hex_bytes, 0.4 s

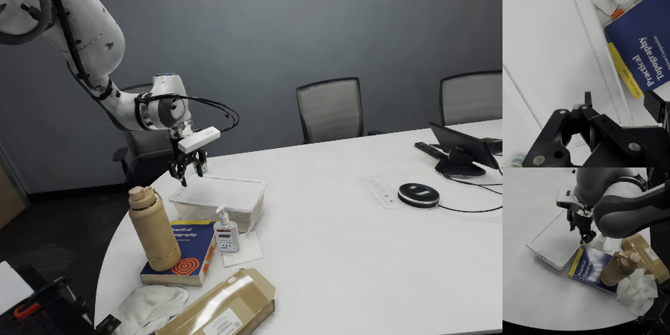R -246 428 785, 1 100 3, -65 3 -76, 66. Camera 634, -5 46 89, 99 10 0

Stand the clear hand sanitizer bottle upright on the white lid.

BDF76B7417FE808FAF3FD
